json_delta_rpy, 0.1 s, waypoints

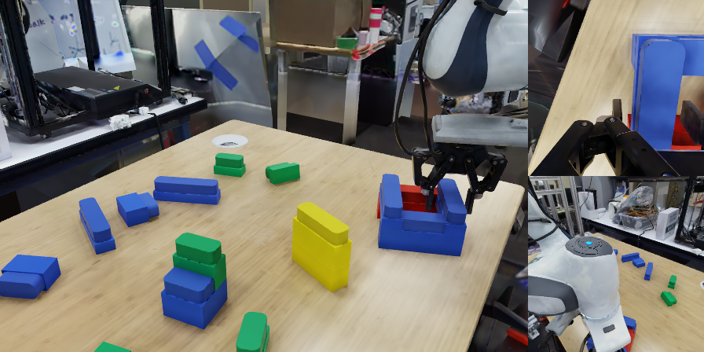R 287 -216 56, 0 0 -100, 83 55 0, 58. Camera 44 475 432, 63 -64 -44, -72 -70 0

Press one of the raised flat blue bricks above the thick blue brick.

{"arm": {"position": {"x": 14.3, "y": 13.9, "z": 60.0}, "rotation": {"roll": -0.3, "pitch": 0.2, "yaw": -0.6}}}
